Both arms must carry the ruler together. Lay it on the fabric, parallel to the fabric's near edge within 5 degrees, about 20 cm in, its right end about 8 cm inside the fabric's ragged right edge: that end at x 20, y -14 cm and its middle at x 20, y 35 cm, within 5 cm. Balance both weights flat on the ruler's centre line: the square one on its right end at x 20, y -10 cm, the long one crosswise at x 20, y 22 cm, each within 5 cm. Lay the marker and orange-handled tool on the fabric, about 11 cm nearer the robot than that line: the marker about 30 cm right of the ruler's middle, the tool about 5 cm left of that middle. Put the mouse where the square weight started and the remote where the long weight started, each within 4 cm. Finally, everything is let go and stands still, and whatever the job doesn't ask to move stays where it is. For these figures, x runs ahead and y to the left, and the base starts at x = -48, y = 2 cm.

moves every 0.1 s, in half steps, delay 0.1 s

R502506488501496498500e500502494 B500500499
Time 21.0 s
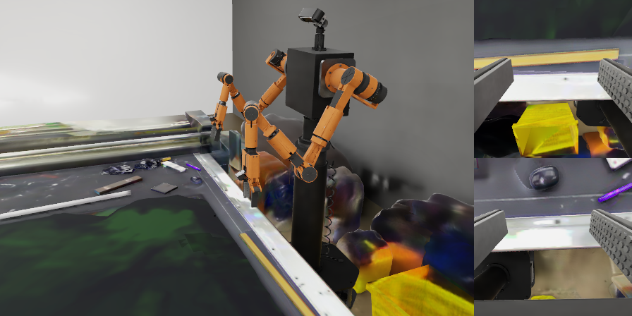C520 R467669784475596489469503595073e520652822 L511667588499600498469502595074e562640600 E500556

R504518455497486495500e499504477 L504504499
R512540409497472491500e502510454 L504504499
R525558367498460487500e501510431 L504502499
R541568337500450485500e502510413 L504502499
R562578310501440484500e505506397
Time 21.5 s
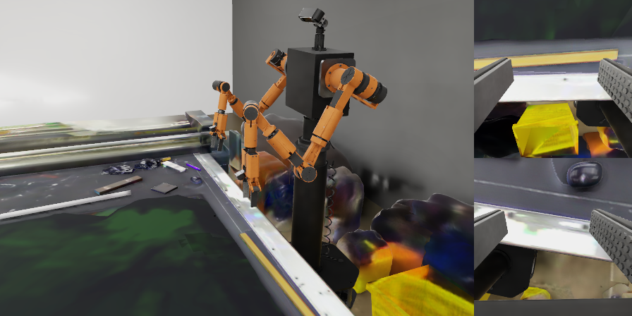C520 R472680762487598484446507584073e521654812 L511667588499600498469502595074e562640600 E500556

R585584298502434486500e512502390
R603584300505430491500e517498388
R618582313506428494500e519492386
R623578331509428499500e522486391
R618574359509432505500e524480398
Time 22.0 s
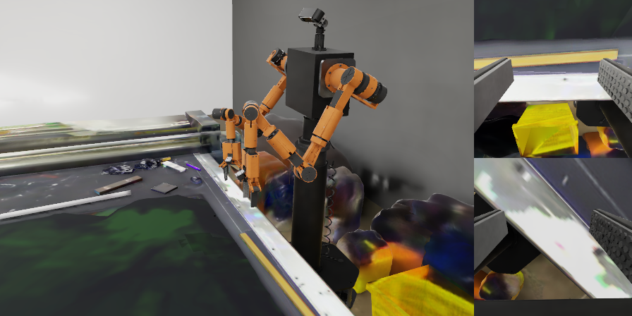C520 R499703713506599488407511535073e526654785 L511667588499600498469502595074e562640600 E500556

R606566384510436509500e524478409
R587556412510444509500e523476421
R565542434509456511500e520478435
R544528455505470510500e514482454
R520516475503482505500e508488473
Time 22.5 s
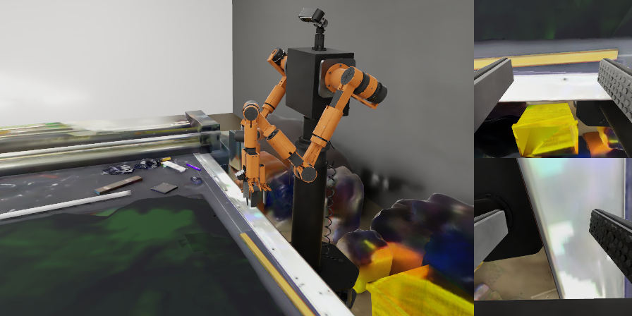C520 R522718689503600498401503488073e531649765 L511667588499600498469502595074e562640600 E500556

R505504491501494503500e502494488
hold
R496496499
R496496499
R496498499
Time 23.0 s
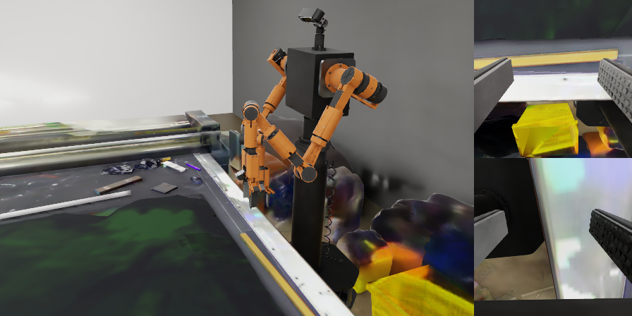C520 R525721686500600500402500479073e533648762 L511667588499600498469502595074e562640600 E500556

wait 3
B504504502
B507507505
B511511507
B514513507
B515514509
B515514509
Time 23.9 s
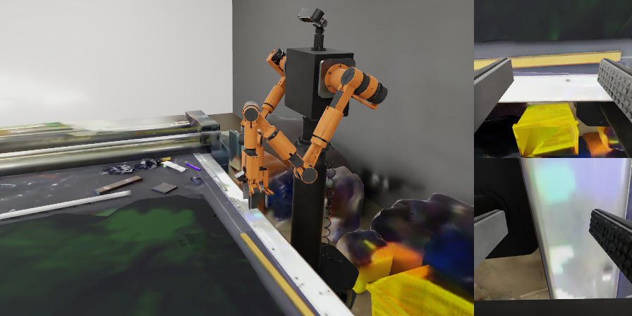C520 R524720682500600499402500479073e531648759 L511667585499600498468502595074e562640597 E500556

B515514509
B515514509
B515514508
B515514509
B515514509
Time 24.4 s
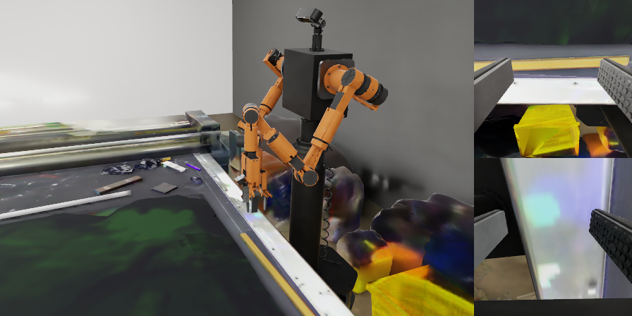C520 R521720676500600499403500477073e527648752 L511667578499600498466502594074e562640591 E500556

B515514509
B515514509
B514515508
B514515509
B514515509
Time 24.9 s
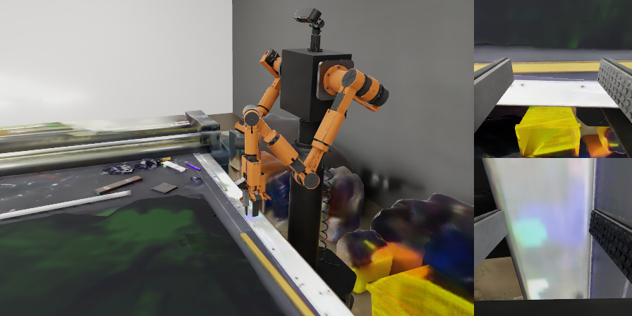C520 R520720669500600499403500474073e523648745 L511667570499600498464502593074e562640585 E500556

B515514509
B515514509
B515514509
B515514509
B515514508
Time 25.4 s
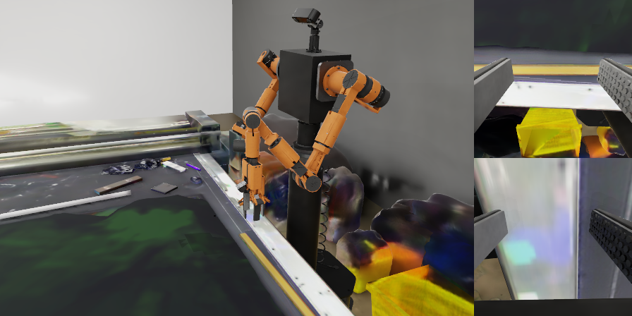C520 R518720661500600499404500472073e520648738 L512667563499600498462502593074e562640579 E500556

B515514508
B515514509
B515514509
B515514509
B515514509
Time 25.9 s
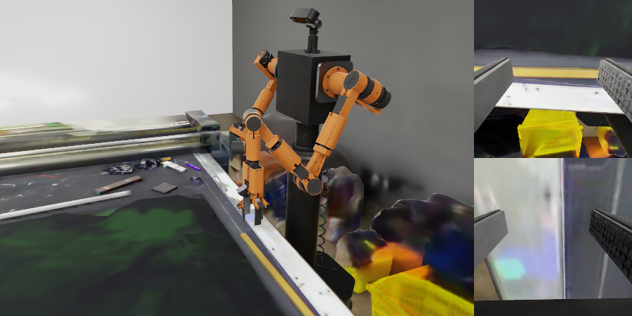C520 R516720654500600499405500470073e517648731 L512667556500600498460502592074e562640572 E500556

B515514508
B515514509
B515514509
B515514509
B515514509
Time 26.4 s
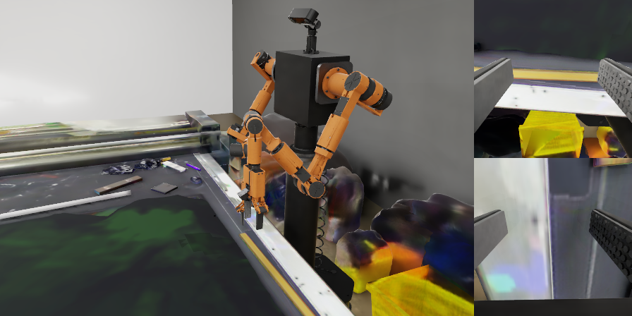C520 R515720648500600499405500468073e514648725 L513667549500600498458502591074e562640567 E500556

B515514509
B515514509
B515514509
B515514508
B515514508
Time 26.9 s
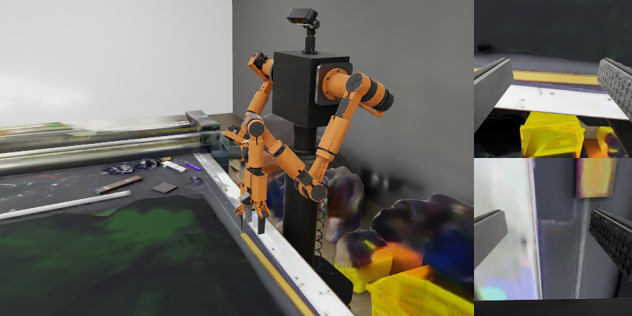C520 R514720640500600499406500466073e511648717 L514667542500600498456502590074e563640560 E500556

B515514509
B515514509
B515514509
B515514509
B515514509
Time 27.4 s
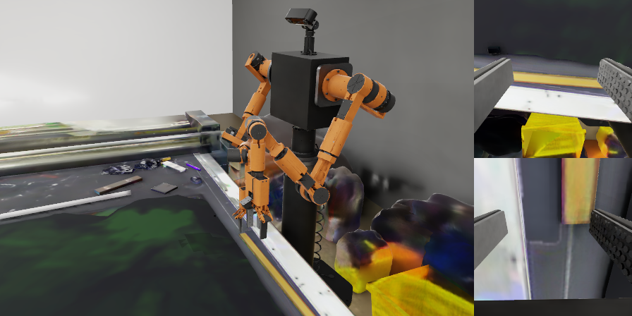C520 R512720633500600499407500464073e508648709 L515667534500600498454502589074e563640554 E500556

B515514509
B515514508
B515514508
B515514509
B515514509
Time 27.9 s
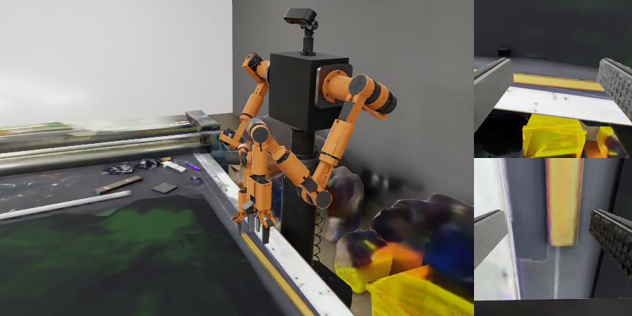C520 R511720626500600499407500462073e506648702 L516667527500600498453502588074e564640548 E500556

B511510506
B507507504
B504504502
hold
hold
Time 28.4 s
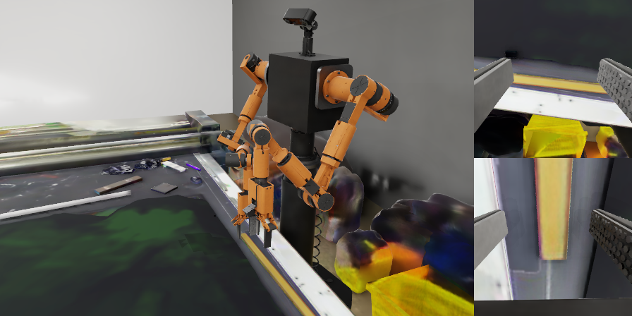C520 R511720621500600499408500461073e504648697 L517667523500600498451502587074e565640544 E500556

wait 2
L503512495502490501500e505506503
L509542480505466503500e524520511
L524582456509434505500e543534521
L550616434511408506500e562546532
L584640421510394503500e576550540
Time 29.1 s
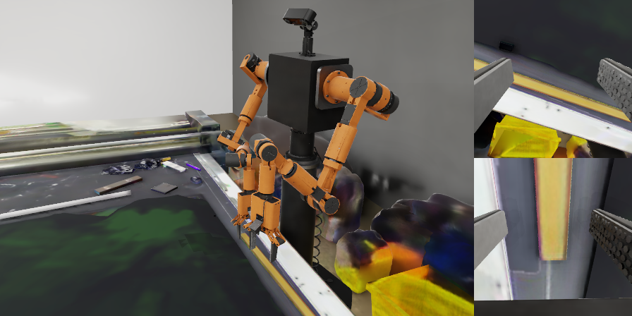C520 R511720621500600499408500461073e504648697 L519676518497600501430497571074e569644546 E500556

L620650415505388498500e583548543
L648648417502392492500e581542544
L657630429499406490500e571532541
L641600450496426491500e559524534
L592560473497456494500e538514523
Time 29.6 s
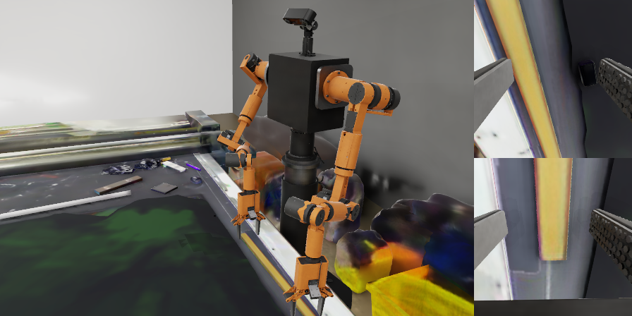C520 R511720621500600499408500461073e504648697 L553715495498600501403498474074e590655557 E500556

L537522491497484496500e514506508
L507504499
hold
hold
hold
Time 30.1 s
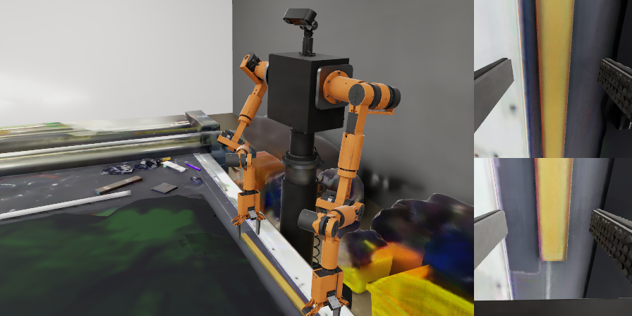C520 R511720621500600499408500461073e504648697 L562720493500600500408500462074e594657560 E500556

R496502503500500500478 L499500502500500500477
R495504504500498500478 L499504506500500500477
R495504504500498500485 L501506507500500500484
R495504504 L501506507
R495504504 L500504504
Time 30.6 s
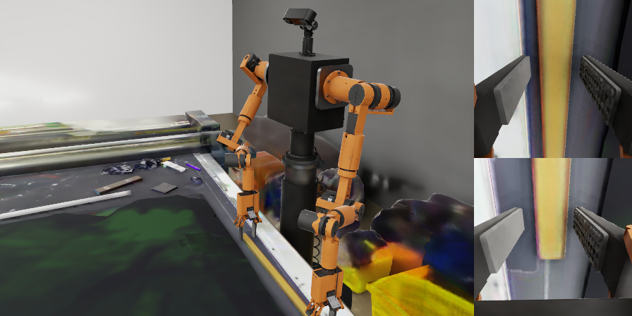C520 R510721621500600500408500460048e503648698 L562721494500600499408500461048e595657561 E500556

R495502504 L500504504
R496502503 L499502506500498500500
R496504503 L499504506
R496504503e487498502 L500506504
R498504504e487498502 L500506504
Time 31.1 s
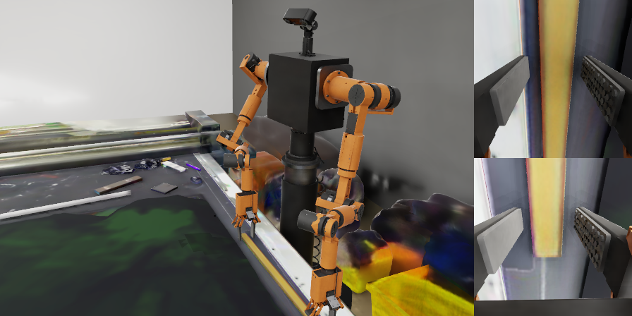C520 R509722622500600500408500460049e503649699 L562722495500600499408500461050e595658562 E500556

R496504503 L500504504
R499506502 L499506502
R500508500 L500508500
R500506500 L499506502
R500506500 L499506502
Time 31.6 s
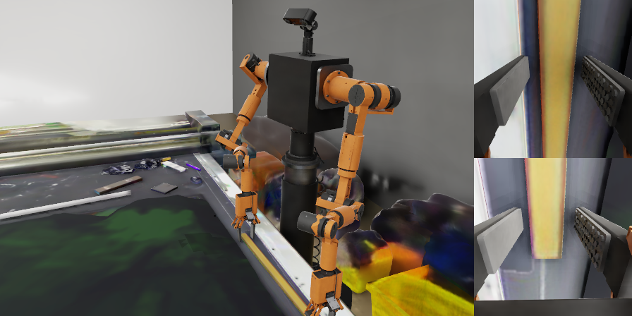C520 R509723622500600499408500460049e501649699 L562723495500600499408500461050e595658563 E500556

R500508500 L500508500
R500506500 L500506500
R501504498
hold
hold
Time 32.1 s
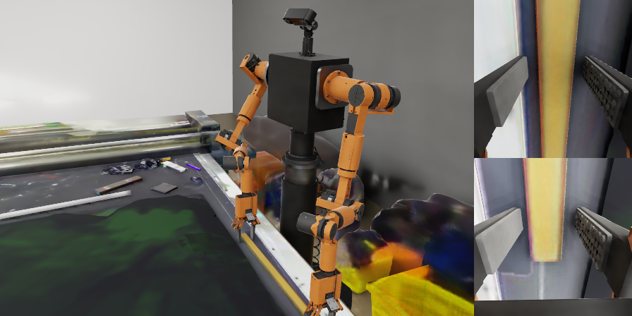C520 R509724622500600499409500460050e501649699 L562724495500600499408499461052e595658563 E500556

hold
L500500500
hold
R500498500500500500475 L499498502500500500474
R500496500500500500475 L499496502500500500474
R497496501500500500460 L502496501502500501460
R494500503500502500468 L505502507503500499469
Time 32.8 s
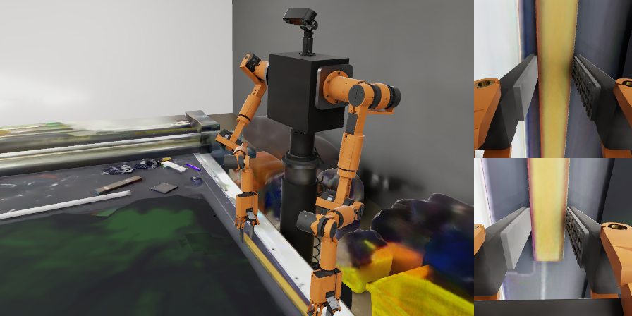C520 R509723622500600499409500459033e501649699 L562723495500600498408499460032e595658563 E500556

R499498502500502500468 L502500505500500500469
R499500502500500500469 L501500503500500500469
hold
hold
L500502500
hold
L500504500
L500500500
L500500500
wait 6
R500458500 L500458500
R500416500 L500416500
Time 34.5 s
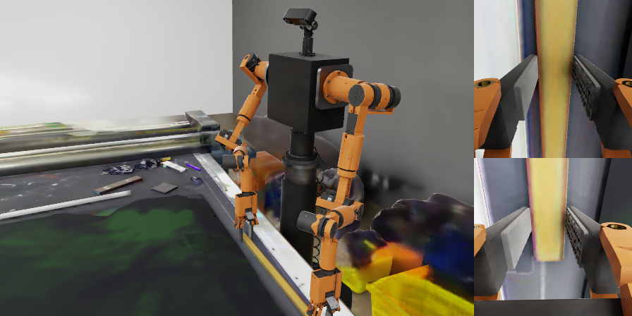C520 R509722623500600499408500461032e500649700 L562722496500600500408500461032e594658563 E500556

R469416519 L467416518
R440432542 L435432540
R425440552500502500490 L420438549
R425440552 L419436547500502500490
R426440555e431486533 L420436549
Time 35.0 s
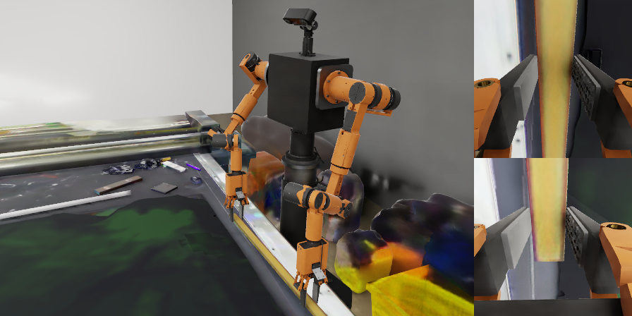C520 R497702631501600499408500461032e490647703 L550703504501600500408501461032e583655564 E500556

R427438553e432482531 L420436549
R425438552500502500490 L421438548499502502490
R427438553 L419436547
R449470538 L443466533
R470500522 L467498518
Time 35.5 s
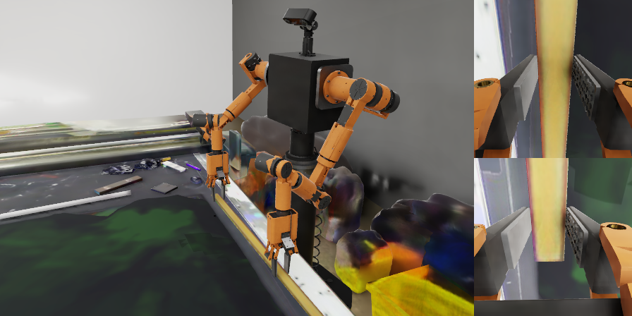C520 R478687644500600499408500462032e475643711 L530687517500600500408500462032e567649567 E500556

R480512516 L479510513
R480512516 L477510513e505504498
R480510516 L476510514e507504495
R481510514500502500490 L479510514
R481512514 L479510514
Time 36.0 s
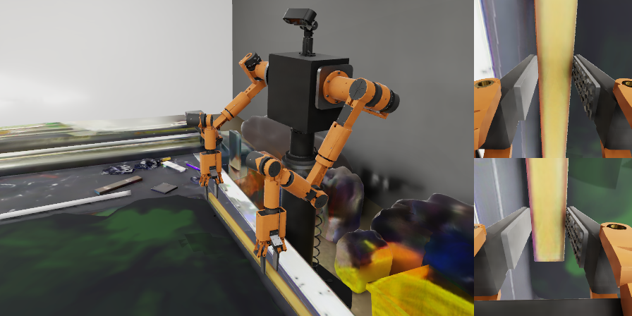C520 R472689649500600499407500462032e472644716 L524689521500600500407500462032e565649569 E500556

R483510514 L480508512
R481510514 L480508512e506502494
R481510514 L477510513e508504489
R481510514 L477510513500502500490
R480512516 L479510514
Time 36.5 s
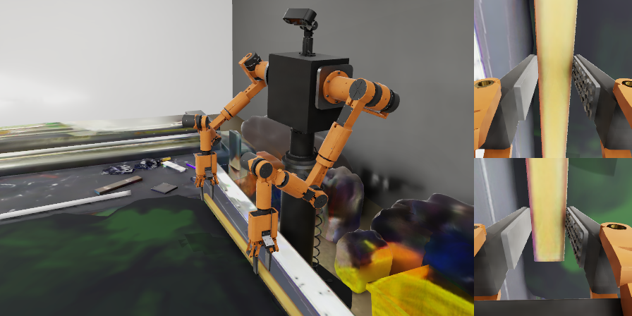C520 R467692652500600499407500462032e470644721 L518692525500600500407500463032e565649569 E500556

R480512516 L479510514
R480510516 L477510513
R480510516 L476510514e507502488
R481510514 L480508512e511504481
R483510514 L483508511
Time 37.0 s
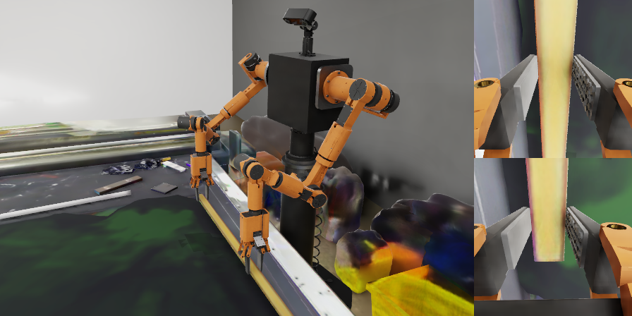C520 R462694656500600499407500463032e468644726 L512694529500600500407500463032e565649570 E500556

R482510513 L479508514
R480512516502502501490 L476510514
R480512516 L477510513e502500488
R481510514 L477510513e506500481
R481510514 L479510514
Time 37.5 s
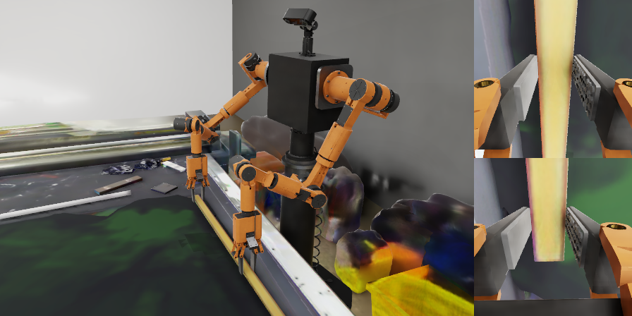C520 R457697660500600499407500463032e467644730 L507697532500600500407500463032e565649569 E500556

R480510516 L479510514
R481510514 L480508512
R481510514 L480508512e501498487
R481510514 L477510513500502500490e501498482
R481512514 L477510513
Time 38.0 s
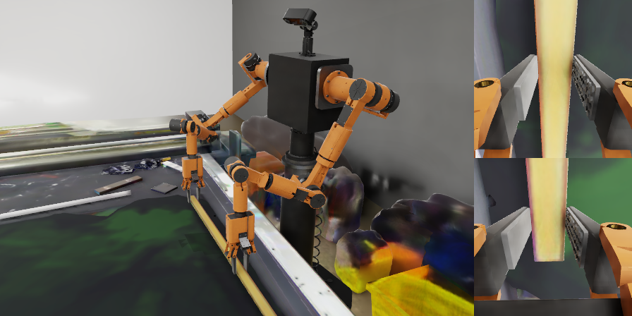C520 R452700664500600500407500463032e466644735 L501700536500600500407500463032e564648568 E500556

R481512514 L476508514
R480510516 L479510514
R480510516 L477510513e498496487
R478512515 L477508513e499496481
R482510513 L480508512
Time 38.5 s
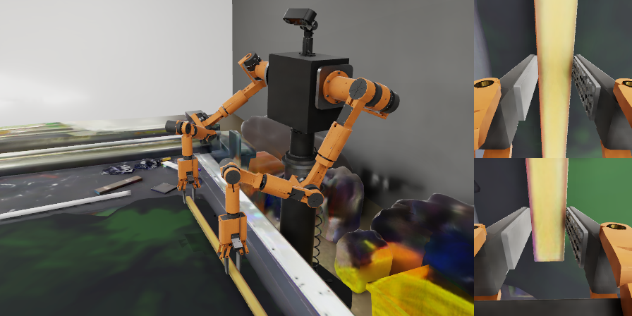C520 R446703668500600500407500464032e465644739 L496703540500600500407500464032e562647567 E500556

R483510514 L479508514
R481510514500502500490 L477508513
R480510516 L477508513e493494487
R480510516 L477510513e495494484
R481512514 L477510513
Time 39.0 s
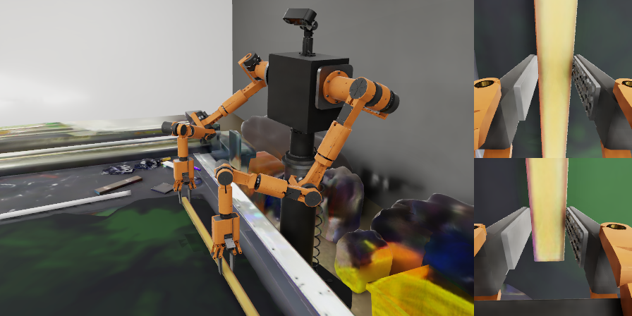C520 R441705672500600500407500464032e464643742 L490705543500600500407500464032e560646565 E500556

R481512514 L476508514
R480510516 L476508514499502502490
R481510514 L480508512e493492487
R481510514 L480508512e492490482
R481510514 L478510511
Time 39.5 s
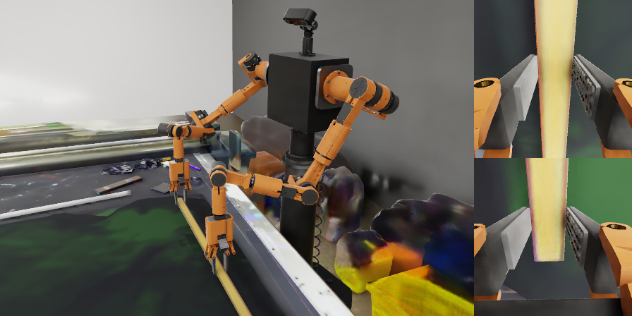C520 R436708676500600499407499464032e463643746 L485708547500600500407500464032e558644564 E500556

R481510514 L476508514
R481510514 L476508514
R480510516 L477508513e483486489
R480512516 L477508513e485484485
R479512513498502499490 L477508513
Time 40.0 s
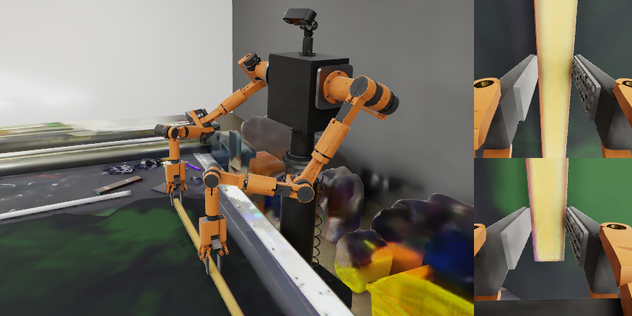C520 R431711679500600500407500464032e462642749 L479711551500600500407500464032e554641563 E500556

R482510513 L477508513
R483508514 L477508513
R481510514 L477508513e481482489
R480510516 L476508514e480480487
R481510514 L475508512500502500490
